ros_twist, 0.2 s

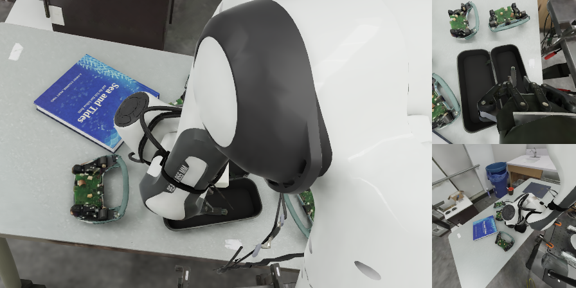R 387 15 69, -8 -50 -87, -99 14 1, 33. Camera 10 199 888, 52 -23 -82, -13 -97 18

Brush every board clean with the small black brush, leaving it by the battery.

twist: {linear: {x: 0.000, y: 0.000, z: -0.030}, angular: {x: 0.00, y: 0.01, z: 0.03}}
gripper: {position: 0.034}
